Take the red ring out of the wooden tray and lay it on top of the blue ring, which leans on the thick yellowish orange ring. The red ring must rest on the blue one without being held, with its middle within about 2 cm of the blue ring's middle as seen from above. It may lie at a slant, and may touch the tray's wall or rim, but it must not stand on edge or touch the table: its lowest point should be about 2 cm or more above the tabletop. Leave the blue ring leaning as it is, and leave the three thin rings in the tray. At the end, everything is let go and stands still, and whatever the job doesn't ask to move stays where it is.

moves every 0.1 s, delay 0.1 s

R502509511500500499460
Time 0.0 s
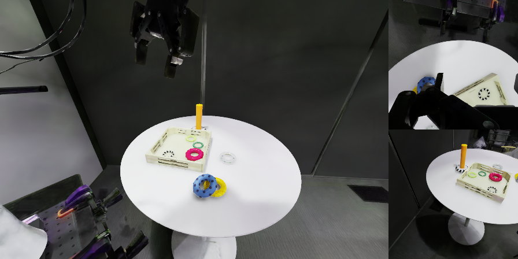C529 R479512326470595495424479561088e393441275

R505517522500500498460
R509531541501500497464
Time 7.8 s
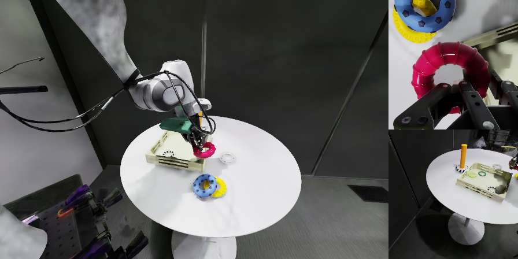C529 R505594370524597502421519558029e422455318

R499503452505500491490
R498501466505500495490
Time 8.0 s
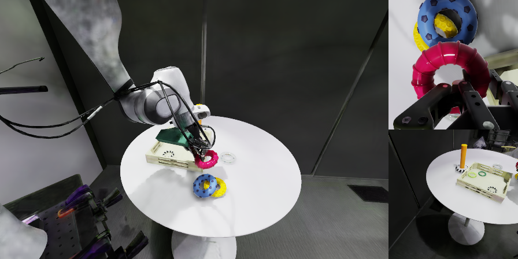C529 R507597359530595503422523559029e422454316

R497498483504500497490
R496495494504500498490
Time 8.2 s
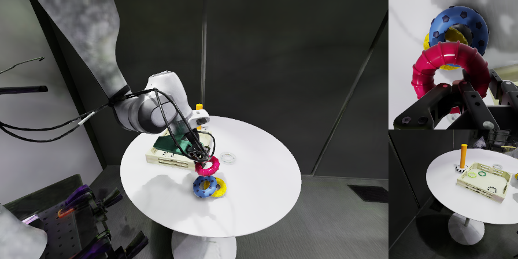C529 R507598354532595503423524559029e422453316

R497493499503499498490
R498493501503499498490
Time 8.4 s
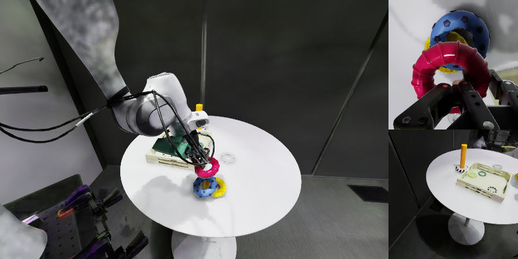C529 R506598353532595503423524559029e422453315

R498493501503499498490
R498493501503499498490
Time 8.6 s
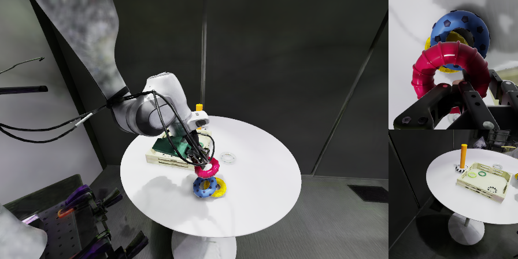C529 R507598353532595504423524559029e422453315

R497494500
R497496500
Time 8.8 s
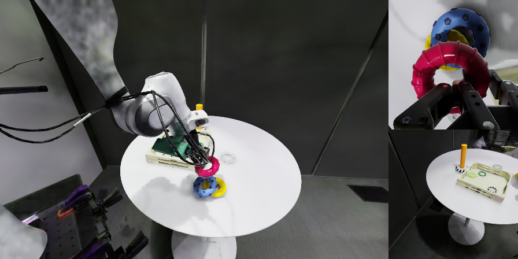C529 R506597353533594505423524559029e422453315

R498497500
hold
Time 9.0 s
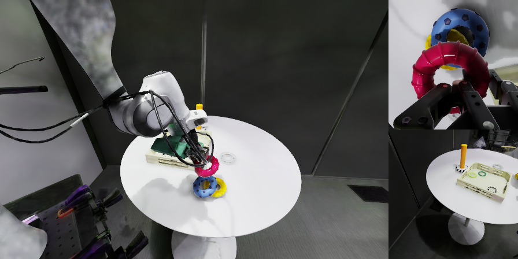C529 R506596353534594506423524559029e422452314

hold
hold
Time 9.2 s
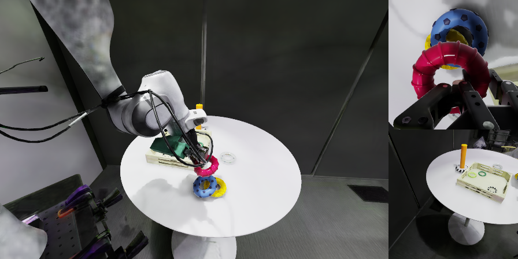C529 R506596353534594507423524559029e421452313

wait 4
R501502500
R501502500
R501502500
R501502500
R501502500
R501502500
R501502500
hold
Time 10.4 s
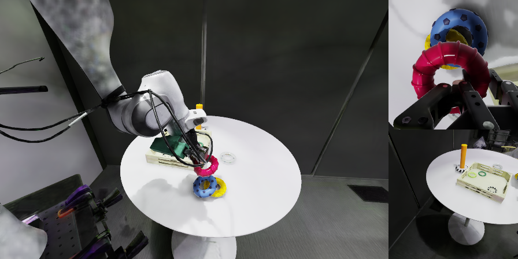C529 R506596353534594506423524559029e421452313

hold
R502500501
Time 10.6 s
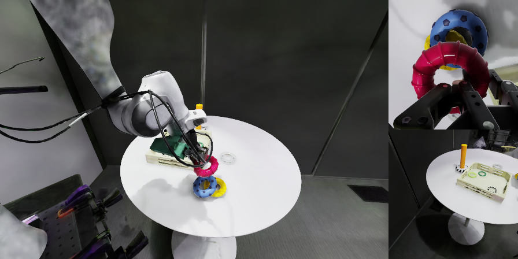C529 R505596353534594506423524559029e421452314

R502499501
R502499501
R503507496
R504514491
R504523489
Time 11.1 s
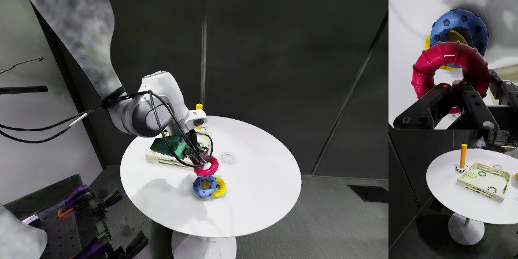C529 R506597352534594506423524559029e422453314

R504528488
R503529491
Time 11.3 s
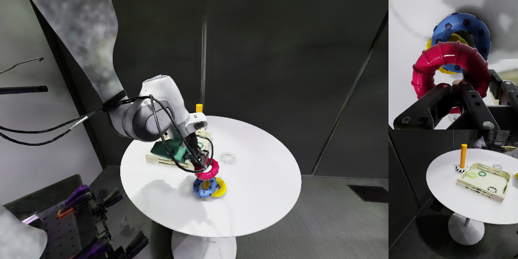C529 R506600351534594506423524559029e424454316

R502527495
R502522498
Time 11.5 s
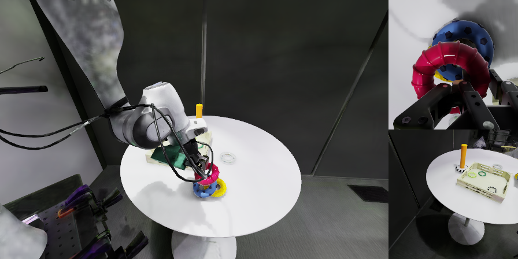C529 R506604349534594506423524559029e426456318

R503517500
R503510501
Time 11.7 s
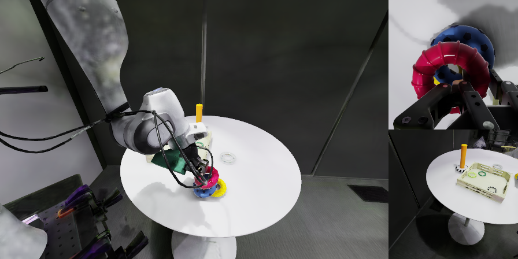C529 R506607349534594506423524559029e428458320

R503505502
R502502502
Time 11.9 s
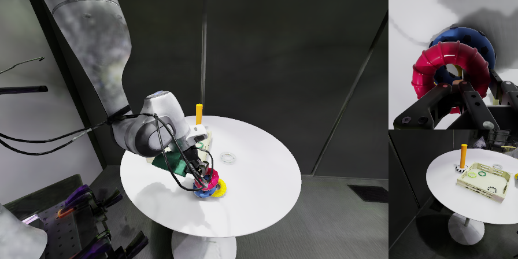C529 R506609349534594505423525558029e429460321

R501501501
hold
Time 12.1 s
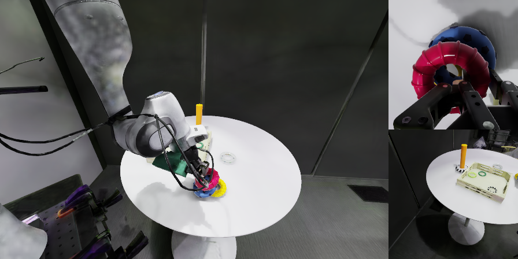C529 R507609349534594505423525558029e429460321

hold
hold
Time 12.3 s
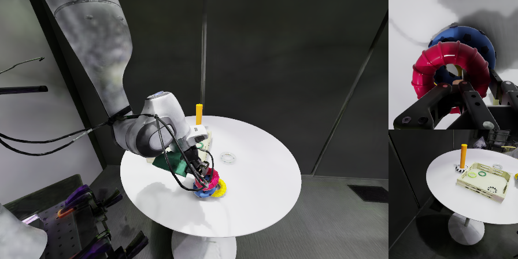C529 R507609349534594506423524559029e429460321

hold
R501500500501501500520
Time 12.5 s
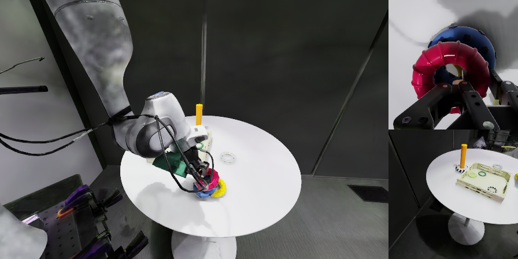C529 R507609349534594506423524559029e430460321

R500500500501500500520
R500500500500499500520
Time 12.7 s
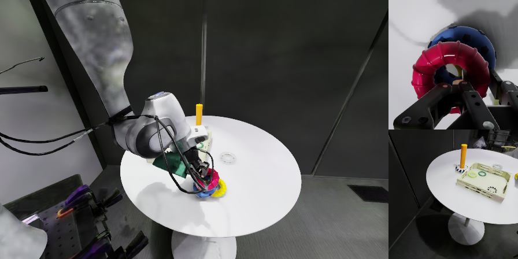C529 R507609349534594507424523560032e430460320

R500500500500499500512
hold
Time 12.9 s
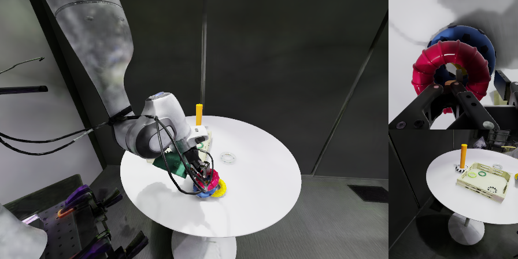C529 R507609349534594507424523560047e430460320

hold
hold
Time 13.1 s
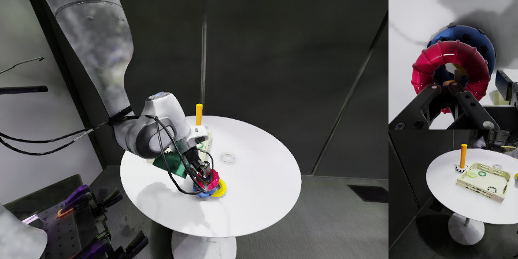C529 R507609349534594507424523560048e430460320

hold
hold
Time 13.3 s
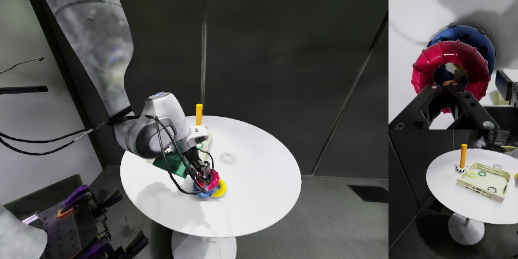C529 R507609349534594507423523560048e430460320

hold
hold
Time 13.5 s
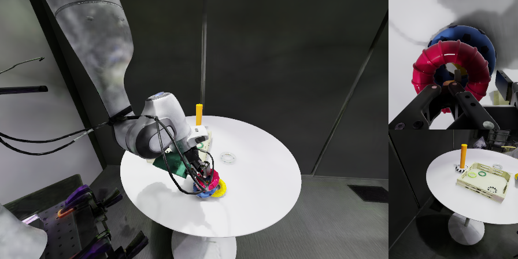C529 R507609349534594507423523560048e430460320

hold
R496490499
R493481498
R487464497
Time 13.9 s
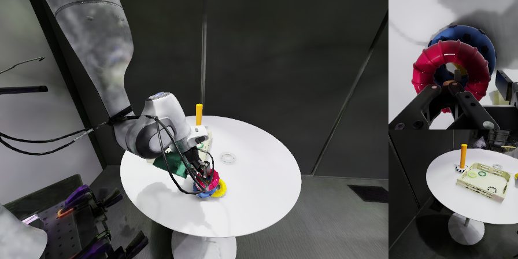C529 R507609349534594507423523559048e430460320

R479449494
R473445493
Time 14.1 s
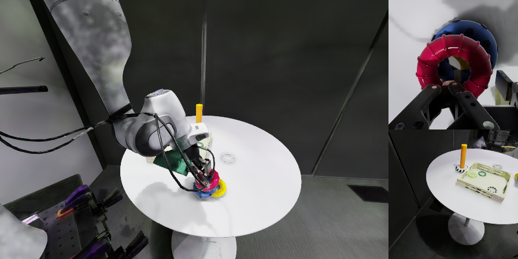C529 R508605349535593508423524559048e428458319

R468446493
R470463494500500504500
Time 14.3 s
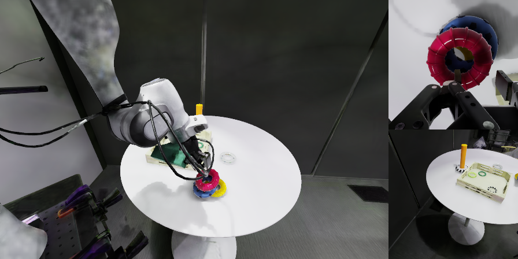C529 R507597349537593507424526560048e422453315

R475479494500500504500
R480491494500500503500
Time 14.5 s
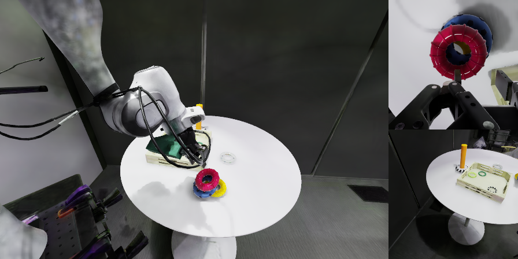C529 R504592349536593507424525560048e417450311

R486497493
R488499495
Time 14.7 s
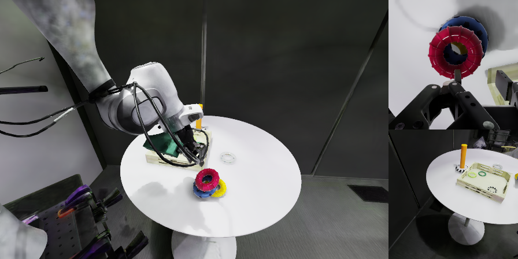C529 R503590349535593508424524560048e416448309

R489499497
R491498498
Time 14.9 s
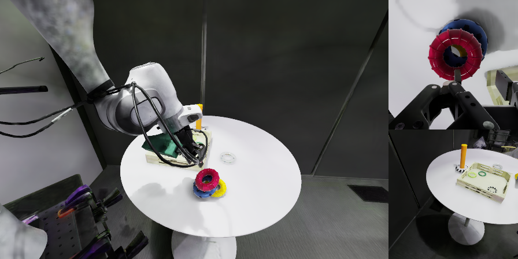C529 R502591348535593507423524559048e416448308

R494497499
R497497500
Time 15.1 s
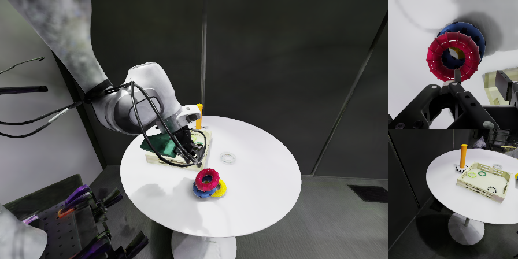C529 R501591348534594507423524559048e415448308

hold
hold
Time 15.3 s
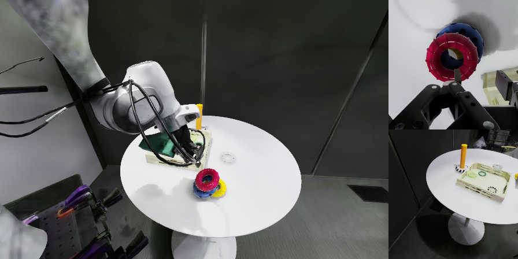C529 R500590347534594507423523559048e415447307

hold
hold
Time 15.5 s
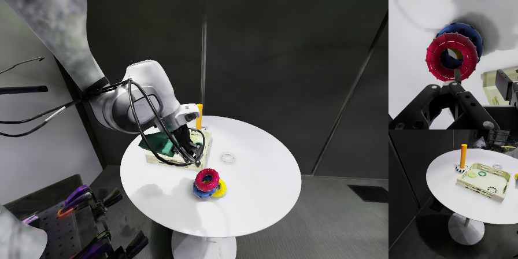C529 R500590347534594507423523560048e414447306

hold
hold
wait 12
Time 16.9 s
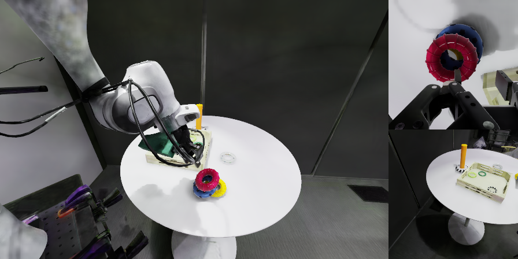C529 R500590347534594507423523560048e414447306

hold
hold
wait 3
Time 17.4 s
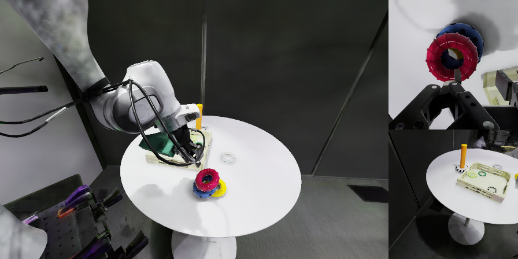C529 R500590347534594507423523560048e415447306

hold
hold
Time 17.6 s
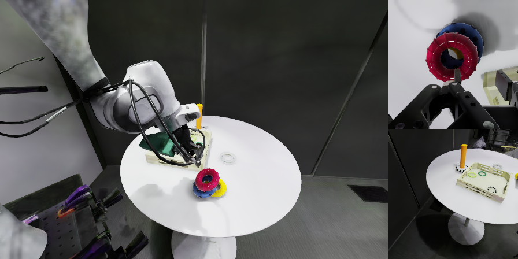C529 R500590348534594507423523560048e415447307

hold
hold
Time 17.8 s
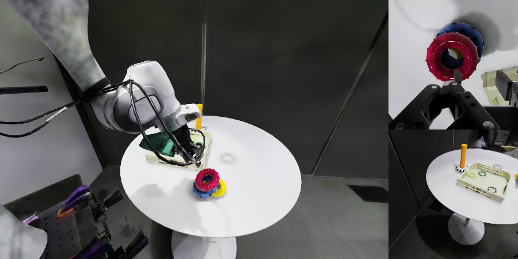C529 R500590348534594507423523560048e415447307

hold
hold
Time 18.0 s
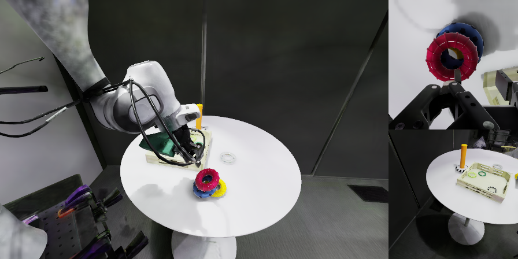C529 R500590348534594507423523560048e415447307

done
